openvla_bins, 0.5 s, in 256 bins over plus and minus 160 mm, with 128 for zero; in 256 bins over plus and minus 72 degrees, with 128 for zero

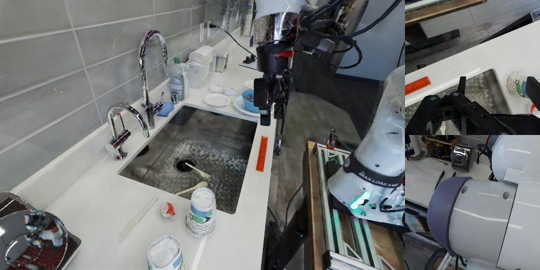R 167 -35 470, 6 96 27, -66 25 -71, 76. Camera 692, 6 -79 -61

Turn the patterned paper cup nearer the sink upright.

91 167 131 101 154 127 204
